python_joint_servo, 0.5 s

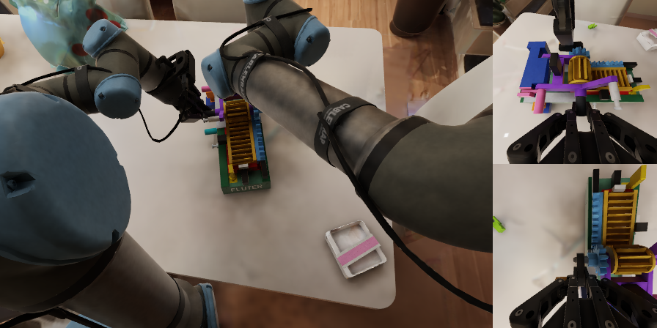R joints -46 -126 -73 -71 89 -152, 618 91 114, -2 -1 -100, -25 97 0, 14. L joints -67 -102 -114 -58 62 99, 547 249 113, 12 -49 -87, -97 -26 1, 22. Camera 84 12 758, 45 15 -88, 16 -98 -8
right.servo_j([-0.811, -2.200, -1.276, -1.239, 1.550, -2.648])
right.gripper.move(0.014)
left.servo_j([-1.165, -1.772, -1.995, -1.018, 1.079, 1.723])
left.gripper.move(0.022)

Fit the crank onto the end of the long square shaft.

right.servo_j([-0.803, -2.204, -1.269, -1.242, 1.550, -2.639])
right.gripper.move(0.000)
left.gripper.move(0.000)
